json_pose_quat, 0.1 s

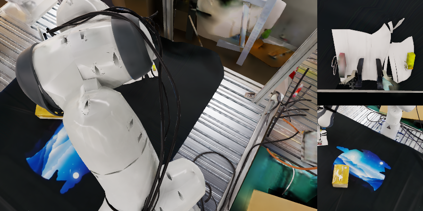R 412 389 18, 1 -2 -100, 68 -73 2, 21. Camera 12 -28 859, 33 25 -91, 55 -83 -3
{"arm": {"position": [0.412, 0.389, 0.018], "rotation": [0.012, 0.931, 0.364, 0.001], "gripper": 0.021}}

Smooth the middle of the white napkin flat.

{"arm": {"position": [0.418, 0.395, 0.011], "rotation": [-0.001, 0.930, 0.367, 0.002], "gripper": 0.020}}
